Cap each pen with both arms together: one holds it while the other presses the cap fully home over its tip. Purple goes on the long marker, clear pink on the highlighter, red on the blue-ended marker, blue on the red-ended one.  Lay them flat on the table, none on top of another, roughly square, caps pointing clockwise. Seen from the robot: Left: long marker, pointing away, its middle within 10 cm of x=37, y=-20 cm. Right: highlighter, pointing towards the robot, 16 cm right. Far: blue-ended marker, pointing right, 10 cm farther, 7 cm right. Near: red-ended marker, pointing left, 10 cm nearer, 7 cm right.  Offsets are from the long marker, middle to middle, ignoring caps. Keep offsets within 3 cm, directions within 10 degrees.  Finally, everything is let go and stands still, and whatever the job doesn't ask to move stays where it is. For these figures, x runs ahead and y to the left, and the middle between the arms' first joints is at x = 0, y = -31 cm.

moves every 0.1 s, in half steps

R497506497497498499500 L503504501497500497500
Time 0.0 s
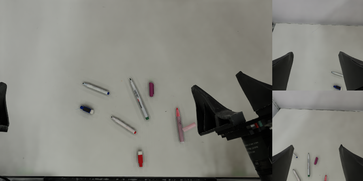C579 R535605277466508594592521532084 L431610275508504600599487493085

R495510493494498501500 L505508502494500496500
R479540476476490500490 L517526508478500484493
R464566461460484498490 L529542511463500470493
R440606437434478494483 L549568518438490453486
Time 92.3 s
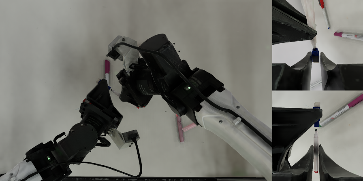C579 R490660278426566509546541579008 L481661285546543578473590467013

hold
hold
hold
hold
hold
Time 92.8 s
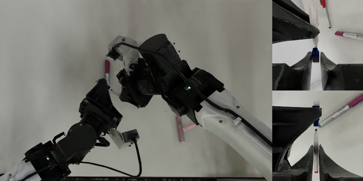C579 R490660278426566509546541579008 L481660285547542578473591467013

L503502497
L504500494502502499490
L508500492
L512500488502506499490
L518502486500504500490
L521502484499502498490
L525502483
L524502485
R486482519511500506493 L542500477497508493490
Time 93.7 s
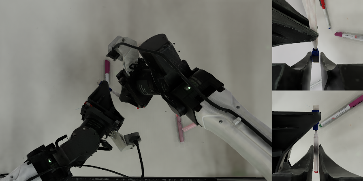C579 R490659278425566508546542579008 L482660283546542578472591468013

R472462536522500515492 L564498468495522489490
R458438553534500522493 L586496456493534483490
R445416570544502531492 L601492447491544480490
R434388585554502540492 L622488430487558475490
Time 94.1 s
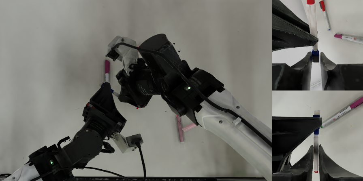C579 R489659278425565508545542579008 L484660282547542578473591467013

R421362600567502549493 L642486415485570471490
R422362597565502548492 L639486414486568473490
R427368593564500546493 L634490416487566475490
R445406570545500533493 L601494441489548481490
R466446547528500520492 L566500465494530487490
R488478523514502507493 L532504484498512494490
R510510498498502494492 L499506503500494500490
R510510498498502494492 L502506499
R508508499 L504508498
R507508497 L506508498
R506508498 L506508498
R507508497 L506508498
R508508499 L506508498
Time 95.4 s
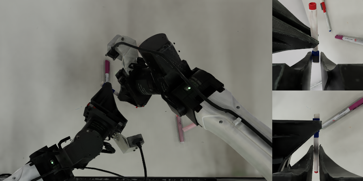C579 R489659278425565509545541579008 L485660282547542578473591468013

R506508499 L506506498
R504506498 L504504498
hold
hold
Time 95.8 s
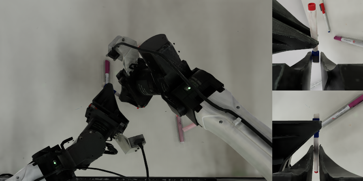C579 R490659278426566509546541578008 L485661282547542578474591467013

hold
hold
L499500503500500500515
L501500502500500500515
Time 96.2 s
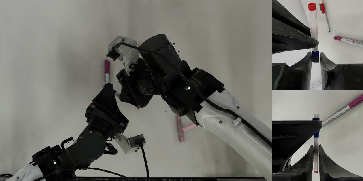C579 R490660278426567510547541578008 L485661282547542578474591467019

L501500502500500500514
L500498500
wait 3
L498494496
L496492491
L485484476
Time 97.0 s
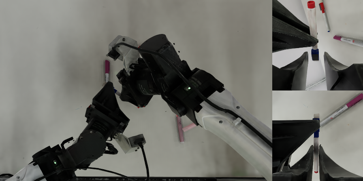C579 R490660279426567510547540578008 L485661282547542578474591467026

L476476460
R497506493506490498492 L468478451494496496500
R497514488511482495492 L461490449484492494500
R495536474529460485493 L451506447467480488500
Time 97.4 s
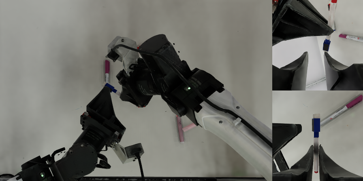C579 R490660278426567510544537582008 L484652276550538578482593467027

R493558459543440479493 L445518443451472482500
R492582447553426472493 L443510433434456470500
R497600449559420470493 L442496427423444457500
R503600471550436474492 L439494424416428451500
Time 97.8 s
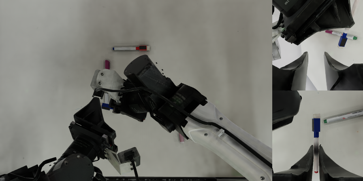C579 R489670268432573499515515598008 L480647269546548575508581442027

R503592492540452483492 L433502420409418452500
R500572511528474490492 L434510424408406455507
R503566512518486492492 L439502430413398455507
R502558506510492493493 L455496441423390457510
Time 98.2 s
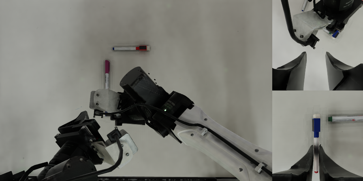C579 R490680267435576497500503600008 L476641260535565567553546429034

R498542510507496497492 L458502444424386461505
R494526511508500499492 L465504454431380467508
R494518511506500499492 L472500460436378469505
R497516508 L479496468447384473506
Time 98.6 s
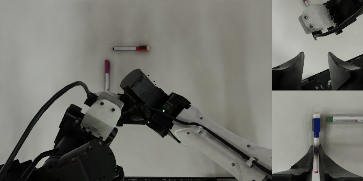C579 R490683268435576498498501600008 L477637256517579559591511459042

R498514505 L484496472456390478500
R498514505 L483500477464410487500
R500516504 L480502480472426495500
R500516504502502495517 L474510481479450502500
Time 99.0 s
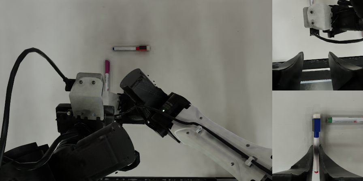C579 R489683268435576498498500600008 L480634256505585552600497496044

R499514503501502497517 L471512482485466506500
R499500503501502497515 L469512485489480509500
R499486503 L473510488491488508500
R503462501 L474510490491494510500
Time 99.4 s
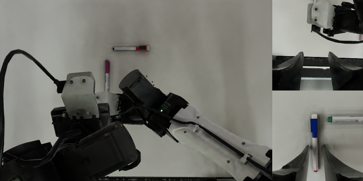C579 R490685268436577499498500600024 L480634254500587550599494510044

R504440500 L476510491492496512500
R535426491505492491500 L479510492491498510500
R563410490510484489500 L484508494495500509500
R613414479514472483505 L489504496
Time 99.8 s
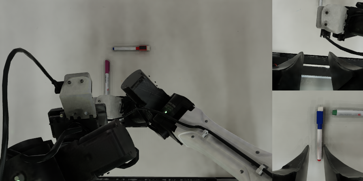C579 R494679266440580497493498600024 L477635254496588547599499512044

R655432470513462475505 L495500498
R689456459507456471514
R709478440498448466511
R692492430492448471512
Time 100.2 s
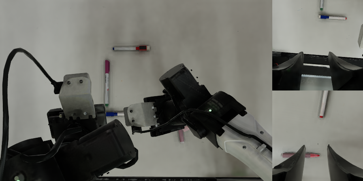C579 R519671266450586496477491597039 L477636253495588546599500512044

R669494427487448480505
R611504434484458489500
R567510443485468496500
R527510451487478499500
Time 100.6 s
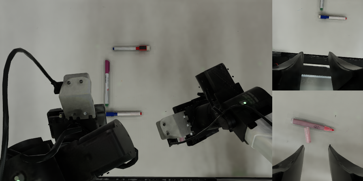C579 R536672262458590487461495592043 L477636253495588546599500512044

R511506460488486503500
R505498467488494503500
R503496471488498503500
R501494471488500503500
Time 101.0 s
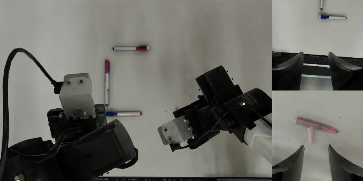C579 R537673261459590485457495590043 L477636253495588546599500511044

R503494472488500503500
R503494472488500503500
R502494475488500503500
R502494480490500502500
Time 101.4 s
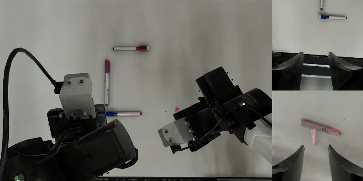C579 R537673258459589481456498590043 L477636253495588546599500511044

R502494488
R500494496
R501496502
R500498504
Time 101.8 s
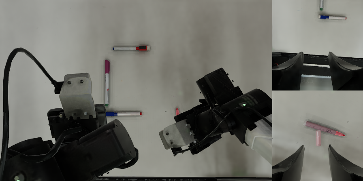C579 R537673256458588479456501590043 L477635253495588546599500511044

R501498506
R501500506
R501498506
R498498505
R498498505
R498500505
R498500505
R498498505
R498500505
R498498505
R498498505
R498498505
R498498505
R498498505
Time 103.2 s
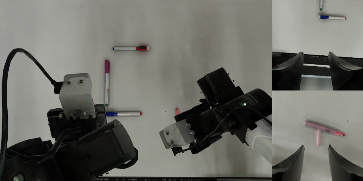C579 R537673257458588479456500590043 L477635253495588547599499511044

R500508504503500501490
R502518506503500501490
R503534503502500499488
R506550499499498498494
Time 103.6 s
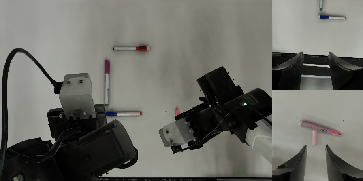C579 R536673258457588482456497590030 L477635253495588547599499511044

R510562493
R510568489494498496500
R509562492
R508556492
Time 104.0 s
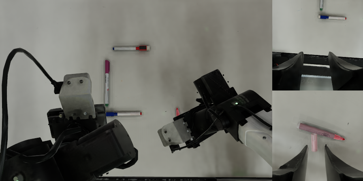C579 R536679258457588481456498590028 L477635253495588547599499511044

R508546492
R509540490
R510532489
R512530486
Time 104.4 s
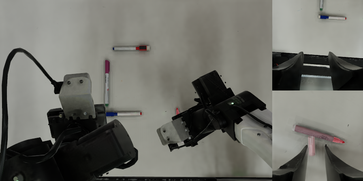C579 R536683259457588482456497590028 L477635253495588547599499511044

R513528484494500496500
R514530481494500496500
R514528481494500496500
R513528484494500496500
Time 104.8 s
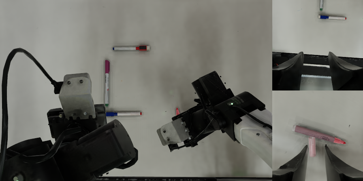C579 R536684259457588482456497590028 L477635253495588547599499511044

R512524486494500496500
R513522484494500496500
R512520482494500496500
R514520481494500496500
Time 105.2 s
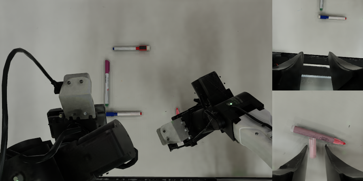C579 R536685259457588482456497590028 L477635253495588547599499511044

R513518484494500496500
R509512490
R505506496
R505506496
R505506496
R505506496
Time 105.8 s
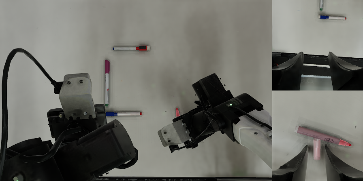C579 R537686258457588480456499590028 L477635253495588547599499511044

R503506497499500498472
R505506496499500498472
R503504501500500500482
R504498498499500498489
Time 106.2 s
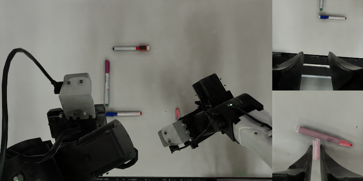C579 R537686257457588480456499590012 L477635253495588547599499511044

R502498499499500498489
R502498499499500498489
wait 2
R503492501
R503486501
R503462501
R503440501
R501412502506500504490
R495390509515500509490
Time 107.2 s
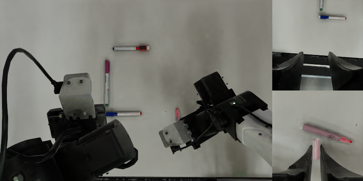C579 R538681257458588479456500590012 L477635253495588547599500511044

R496364506524498520490
R496346502530496529490
R495318498540494537490 L507504501
R490296491545490544490 L514508503
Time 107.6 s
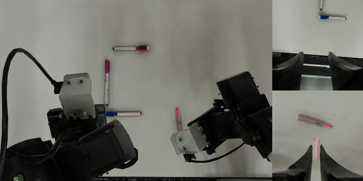C579 R538661260448585495457478587012 L477635253495588547599500511044

R485282485550486546490 L550530509
R485278480552482545490 L583550516
R485282476555480542490 L632578523
R486284473556480539490 L668590530
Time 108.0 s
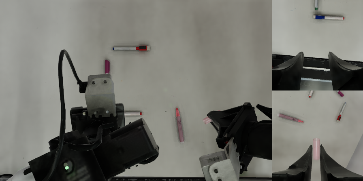C579 R538629260432572516460446574012 L486644255491589545599505510044

R486292473557478536490 L687588534502496490500
R486296473558478534490 L691584537504496485500
R486328473551480528490 L685582535504494485500
R484354474544482522490 L680582533503494488500
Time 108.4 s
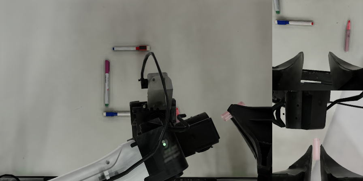C579 R538602260422556529464423552012 L513660260493589545599503510044

R485402476531484515490 L651572526502496490500
R489430479520488511490 L622566519501496493500
R491454480513492510490 L566552506
R494466481508494508490 L536534502
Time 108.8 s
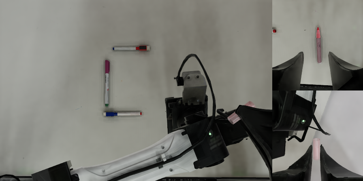C579 R537594259420551531464417543012 L531671264495589546599500511044

R493472483506494508490 L512522497
R494472485506496508490 L508514494
R494470485506496508490 L507514495
R494470485508496508490 L507514495
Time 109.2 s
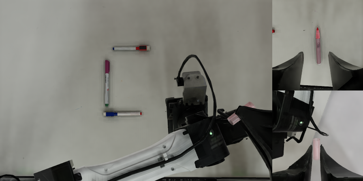C579 R537593259419550531465417543012 L531671264495589546599500511044

R494472487507496506490 L507514495
R495480489504498505490 L507514495
R498490494 L506514493
R498498496 L505514496
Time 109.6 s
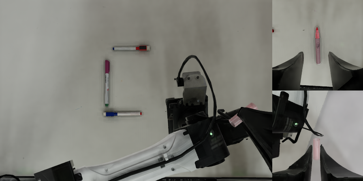C579 R536591258418548531466415540012 L532672264495589546599499512044

L505512496
L504508498
hold
hold
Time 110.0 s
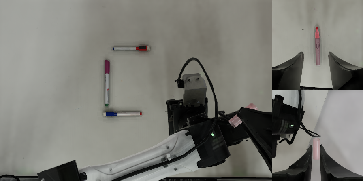C579 R536591258418547531466415541012 L532674263494589546599500512044

L503496501
L503494501
L503494501
L501496502
L503496501
L503496501
L500496500
L500496500
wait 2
L501504497500500500488
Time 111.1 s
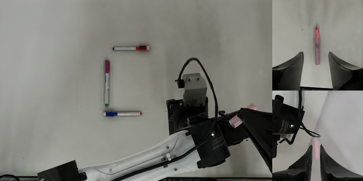C579 R536591258418547531467415541012 L532673263495589546599500512043

L502510495500498500488
L503524492500496500486
L504538489500496500495
L500550491
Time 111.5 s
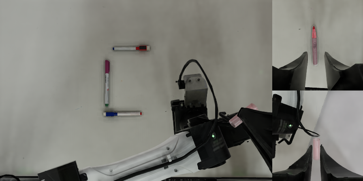C579 R536591258417547531467415541012 L534674263496589546599498513028

L497562493
L494562496
L495560498
L495552498
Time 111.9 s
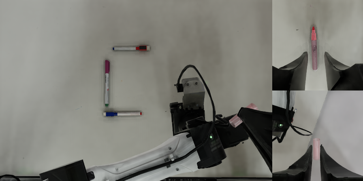C579 R536590258417547531467415541012 L534680262496589546599498513028

L495544498
L495536498
L492532497
L489532496499498507500
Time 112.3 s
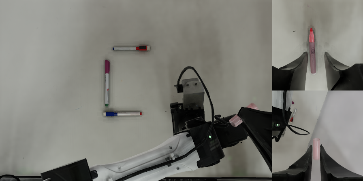C579 R536591258418547531467415541012 L535682263497589546599497513028

L487532495499498507500
L485532496499500507500
L487526495499500507500
L487524495499500507500
